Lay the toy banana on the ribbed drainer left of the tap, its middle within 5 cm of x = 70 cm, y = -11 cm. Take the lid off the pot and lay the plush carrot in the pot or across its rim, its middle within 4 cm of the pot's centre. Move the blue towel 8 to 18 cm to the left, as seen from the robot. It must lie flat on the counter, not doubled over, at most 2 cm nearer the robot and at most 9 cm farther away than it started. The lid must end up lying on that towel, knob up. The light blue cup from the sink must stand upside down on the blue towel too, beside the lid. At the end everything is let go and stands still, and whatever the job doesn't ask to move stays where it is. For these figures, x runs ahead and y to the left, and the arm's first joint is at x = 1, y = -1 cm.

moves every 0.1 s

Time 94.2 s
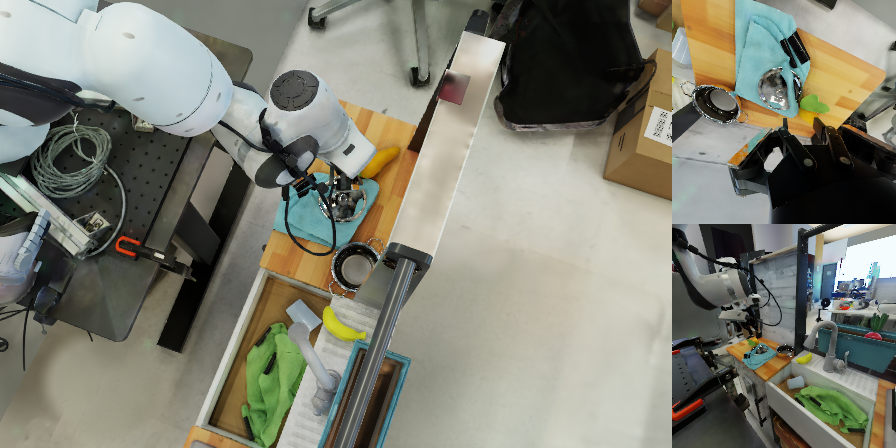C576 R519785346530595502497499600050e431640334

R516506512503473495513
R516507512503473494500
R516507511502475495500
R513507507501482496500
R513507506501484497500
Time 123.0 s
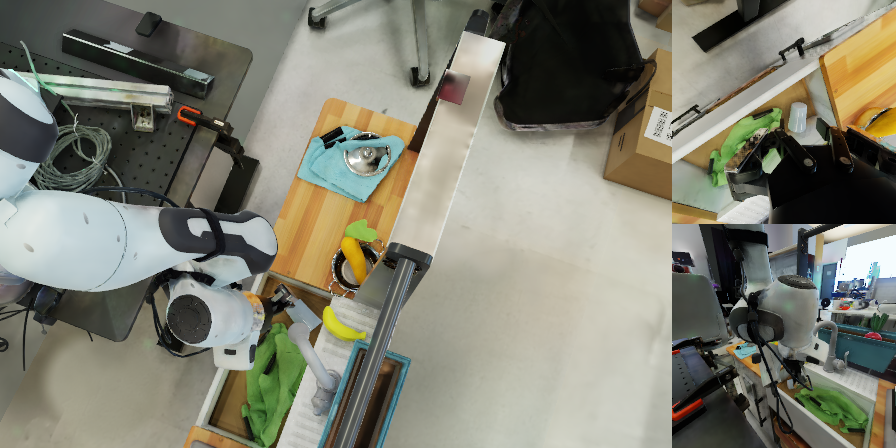C576 R480808280530595513573469561055e411652299

R505501502
R504501500
R503501498
R502501497
R502501498
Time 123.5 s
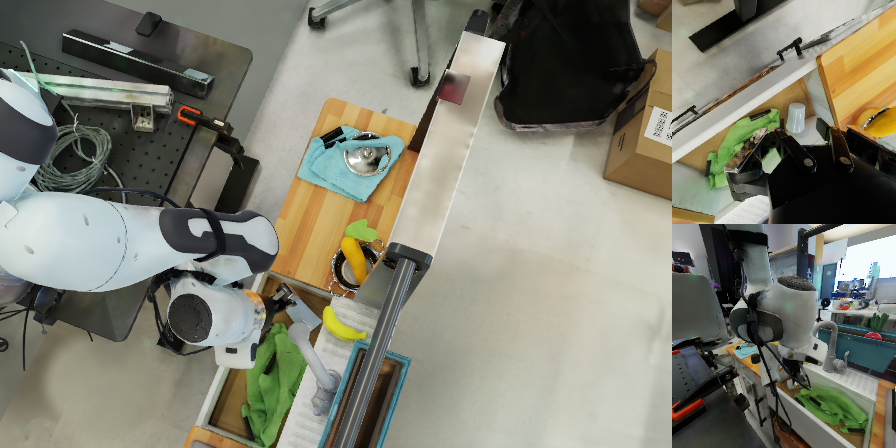C576 R481808280531594513573468561055e411653298

R501501499
hold
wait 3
R505511502500501501500
R509524503500503501500
R513534505500503501500
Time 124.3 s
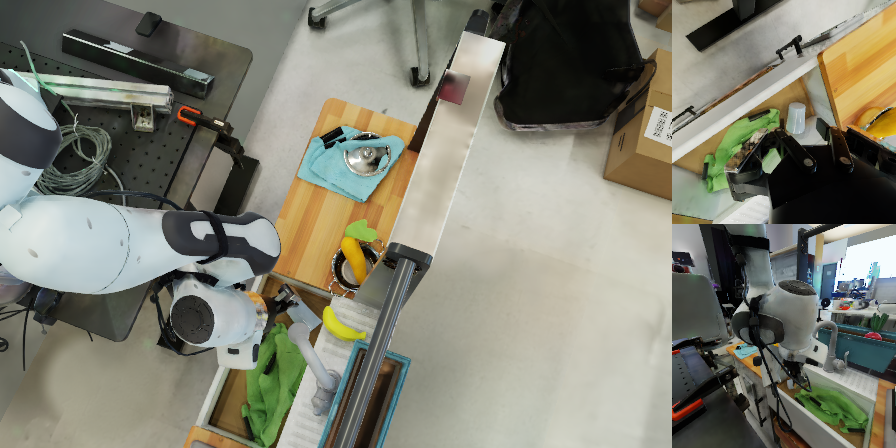C576 R482810281531594514573467560055e412655298

R515539506500504501500
R513535504499504501500
R512530501499504501500
R510525499499503501500
R508520498499503501500
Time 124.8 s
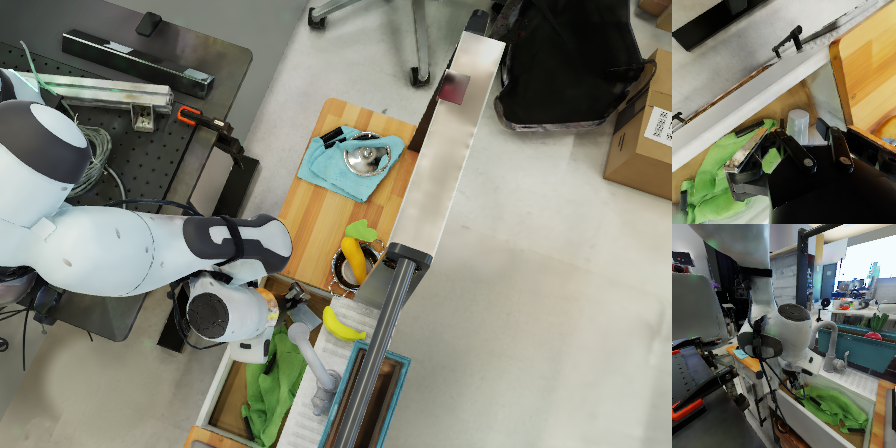C576 R486821283532594514574466558055e415666298

R506514497499503502500
R505512497499502502500
R504510498499502502500
R503511499
R503512499499502502500
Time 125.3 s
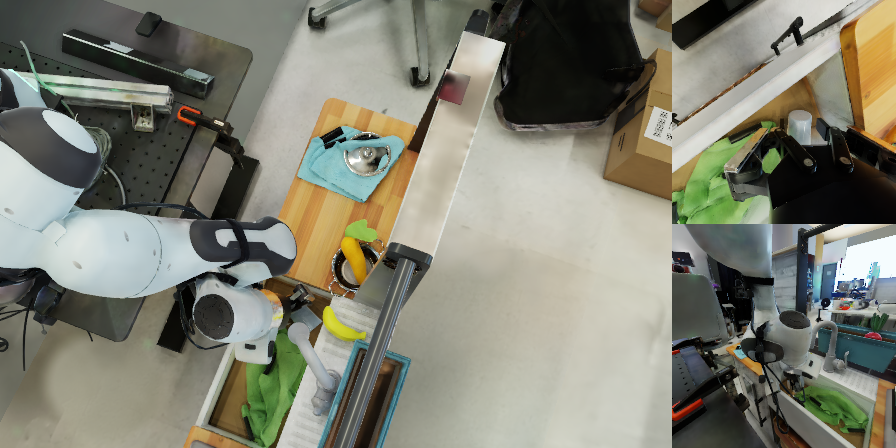C576 R488825283533594514574466558055e416670298

R502512499499502502500
R502511499499501502500
R501508499498501502500
R501505499498501502500
R500503499498501502500
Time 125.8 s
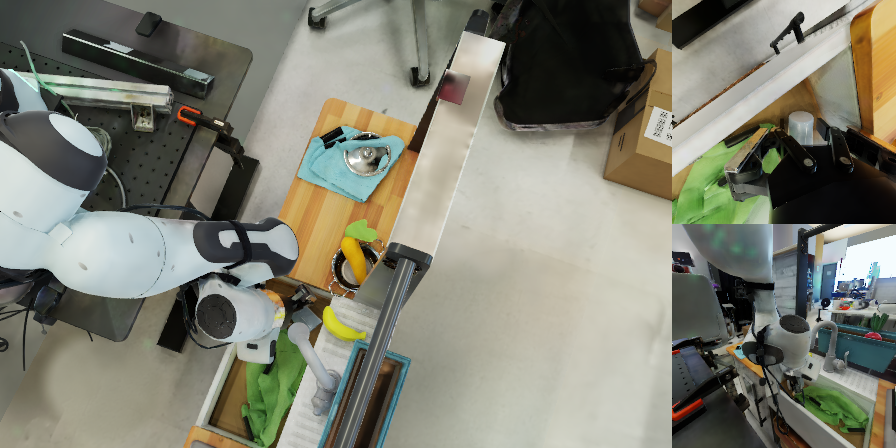C576 R489827283533593513574466557055e417673298

R499503499499501503500
R499503499499501503500
R499503499499501503500
R499503499
R498502499
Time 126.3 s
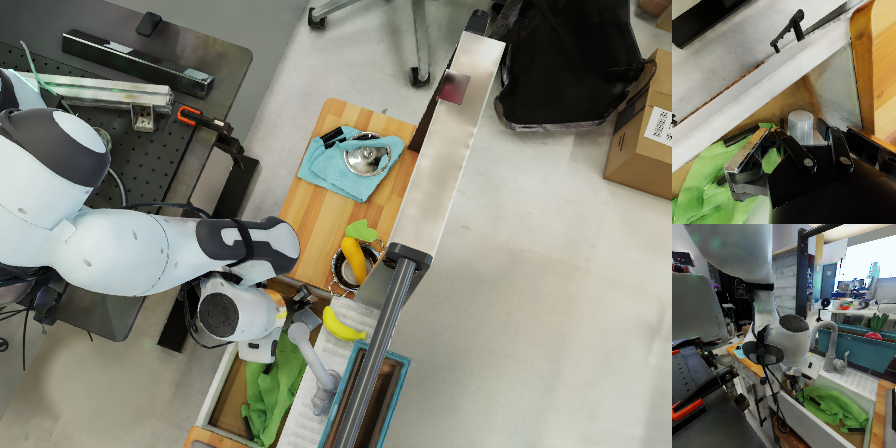C576 R489828283532594512575466557055e417673299

R497502500
R497502500
R497502500500500502460
R497502500500500502460
R497502501500500501460
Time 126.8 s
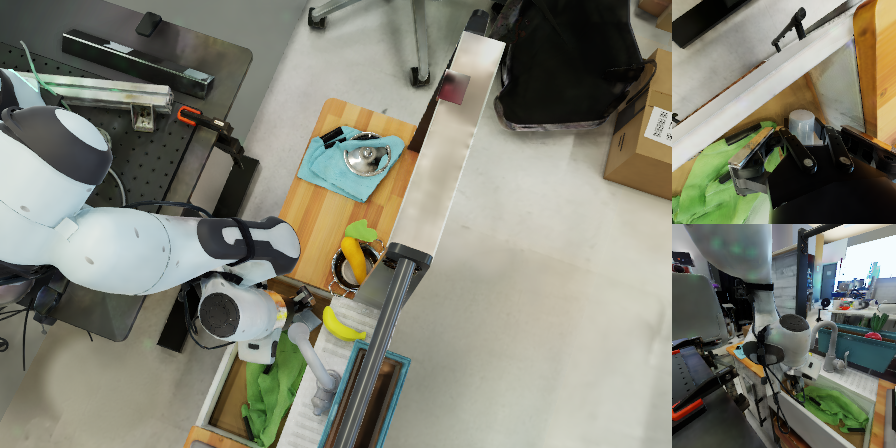C576 R489828282532594512575467557043e418673300

R498502503500500501460
R498502503500500501460
R498502503500500501460
R498502503
R498502503
R498501503
R498501503
R498501503
R498501503
R495490501
R491480500
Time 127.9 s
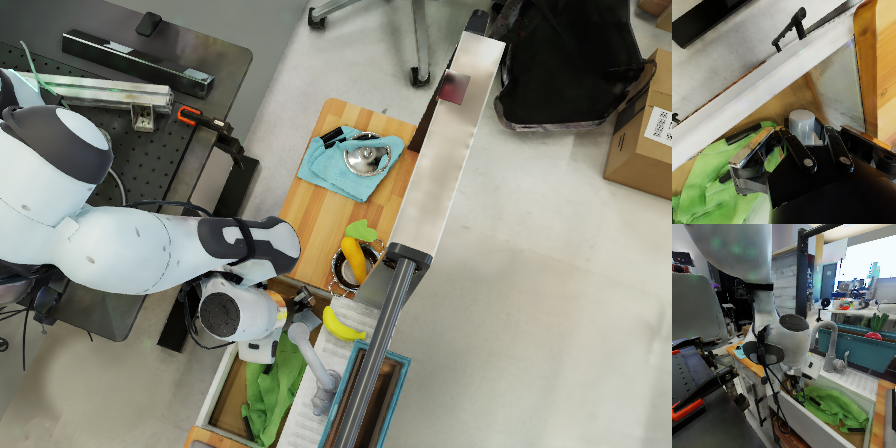C576 R489828282532594511575468557043e418672300

R486462498
R480445496
R475427494
R469415493
R473431499
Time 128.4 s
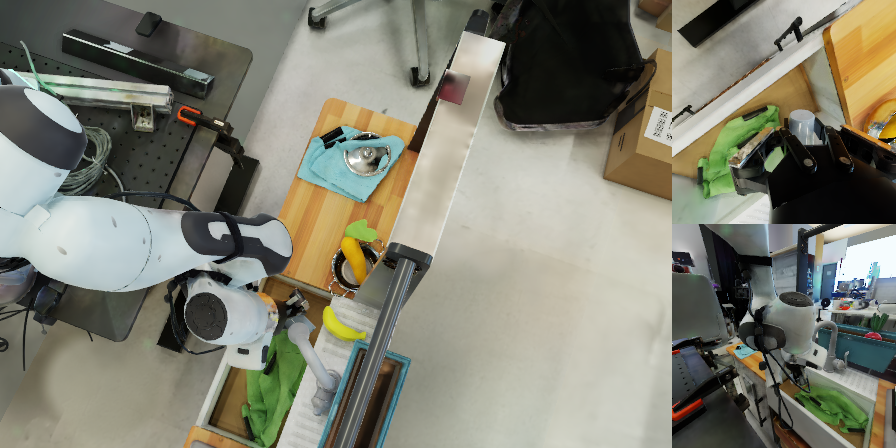C576 R486815278532594509576469557043e415661300

R475433512508502502490
R478435524514503503490
R487445536520506504490
R495453543523508504490
R500463546525510505490
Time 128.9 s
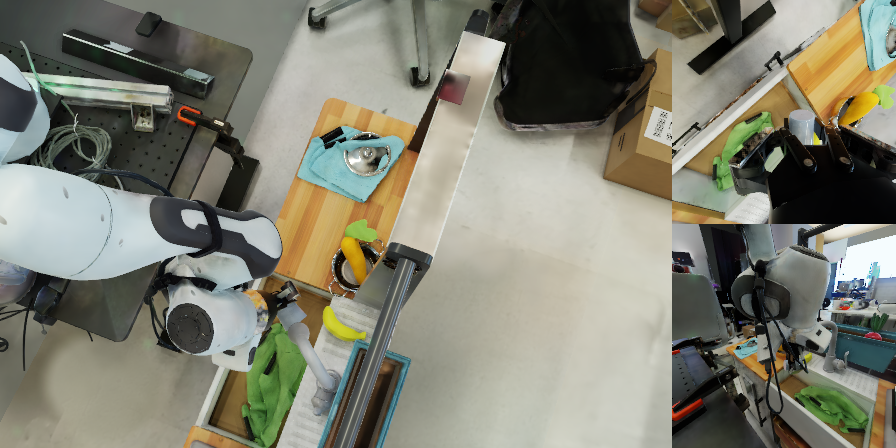C576 R483795285529593524581463546043e410642302

R503470548526510505490
R505475547526511505490
R508475544526511504490
R511475541526512504490
R513474540526512503490
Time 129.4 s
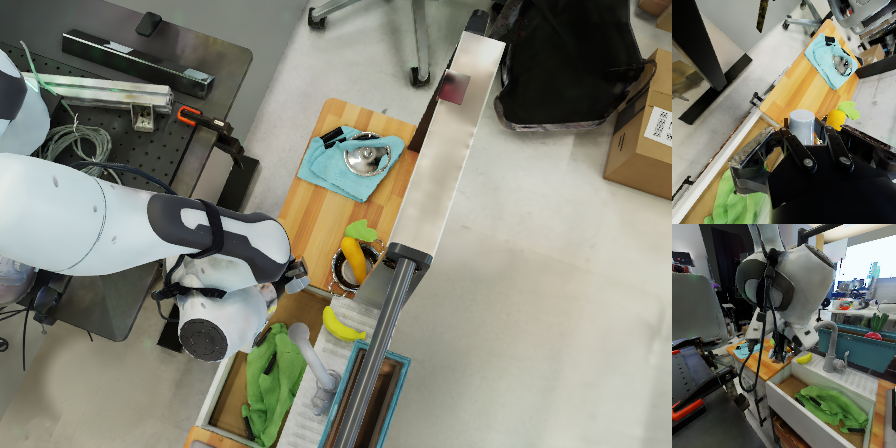C576 R485789302527584547588459522043e409640303

R514474539526512503490
R514476539527512503490
R514479541527512503490
R514481542527512503490
R514484545527512503490
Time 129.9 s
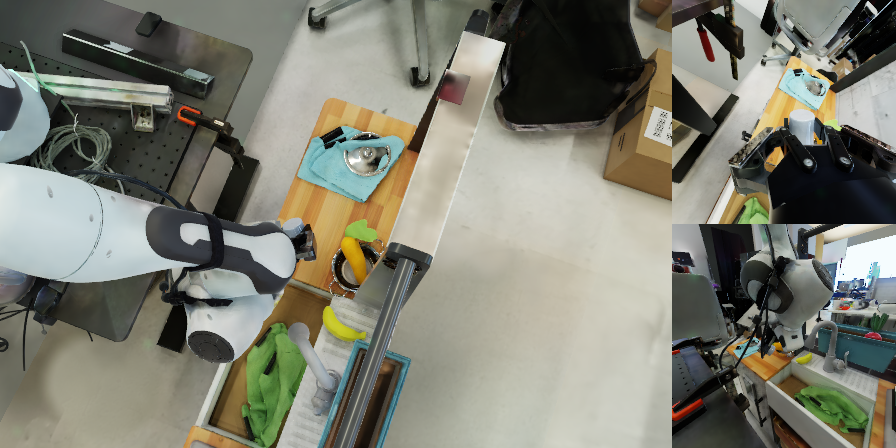C576 R490783318531568567592462496043e408642301

R514486547527512503490
R511488534521509502490
R511488534521509502490
R512486536522510502490
R511485528518508501490
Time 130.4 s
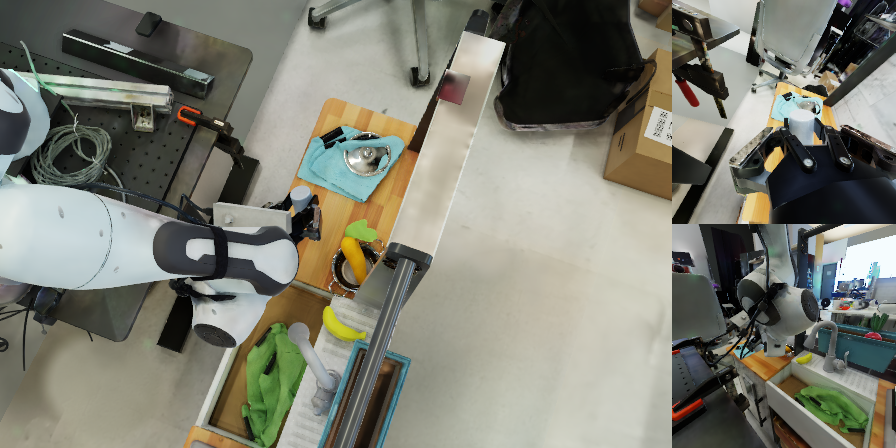C576 R492782332536553577593469478043e408647298

R511486532519509501490
R511484536521510502490
R510485529518508501490
R509485533520508501490
R509484536522509502490
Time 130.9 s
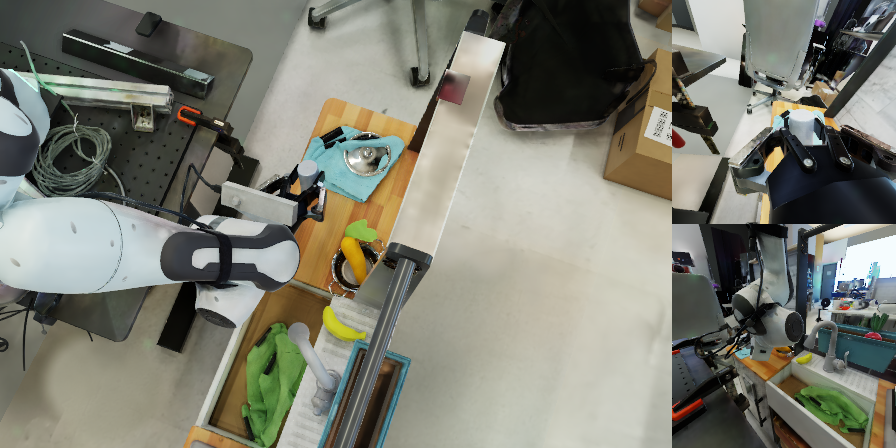C576 R496781346542537583591480463043e408655295

R508483528519508501490
R509484531520509502490
R510484534521510502490
R510493532521510502490
R509503528519509501490
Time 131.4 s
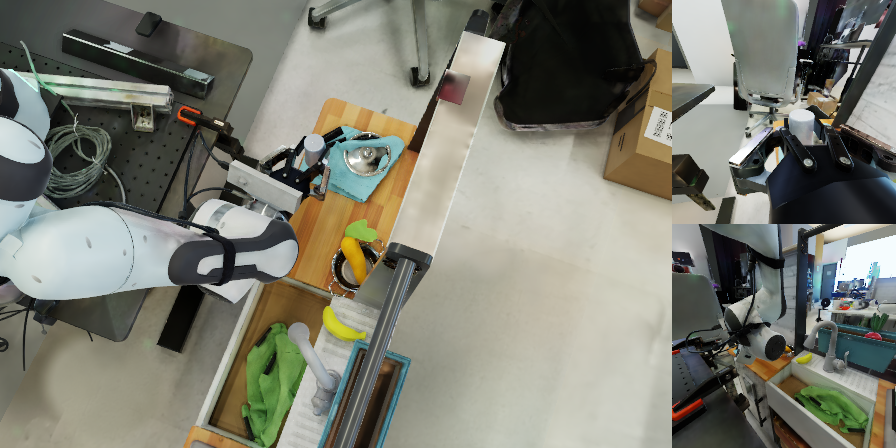C576 R498781359549521585587494451043e408664293

R508512519516507500490
R510515509513506499490
R511512502510505498490
R510509498507504498490
R508507497505503498490
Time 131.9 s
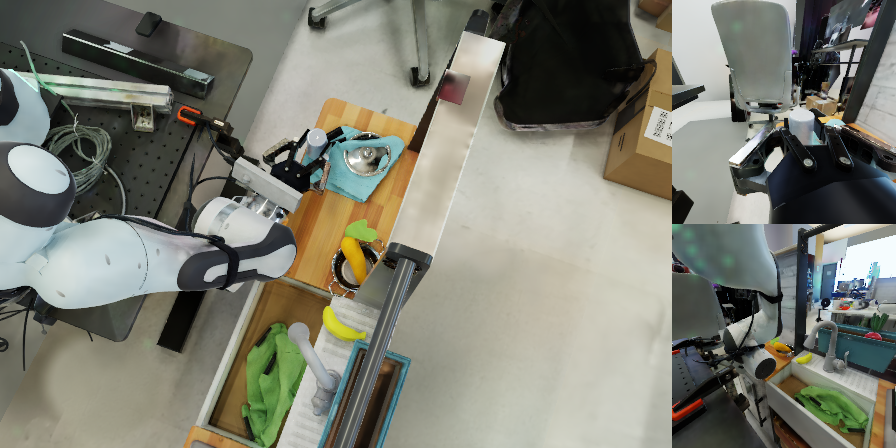C576 R499789365553513583584501446042e408677292

R506504496504502497490
R505500497503501497490
R503499497503500497490
R502499498502500497490
R502500498502499497490
